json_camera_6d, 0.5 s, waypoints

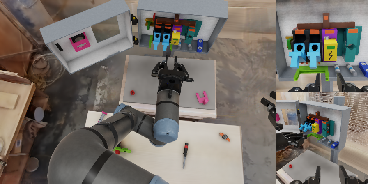R 388 20 571, -47 -57 67, 85 -51 16, 34. L 129 -128 757, 14 -82 55, 99 13 -7, 31. Camera 1769, -3 -35 -94
{"right": {"position": [0.388, 0.020, 0.571], "rotation": [-0.250, -0.645, -0.722, 0.845, -0.509, 0.162], "gripper": 0.034}, "left": {"position": [0.129, -0.128, 0.757], "rotation": [0.011, -0.555, -0.832, 0.989, 0.126, -0.072], "gripper": 0.031}}

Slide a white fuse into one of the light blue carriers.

{"right": {"position": [0.388, 0.020, 0.571], "rotation": [-0.250, -0.645, -0.722, 0.845, -0.509, 0.162], "gripper": 0.034}, "left": {"position": [0.171, -0.138, 0.812], "rotation": [-0.005, -0.507, -0.862, 0.990, 0.118, -0.075], "gripper": 0.031}}
